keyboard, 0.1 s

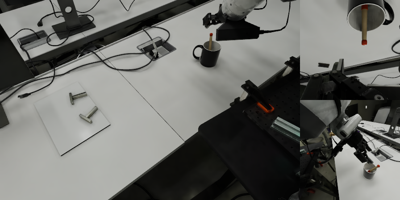R 259 432 735, -1 75 66, -100 1 -3, 87. Camera 634, -3 78 63, 100 4 0

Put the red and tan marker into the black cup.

> x1
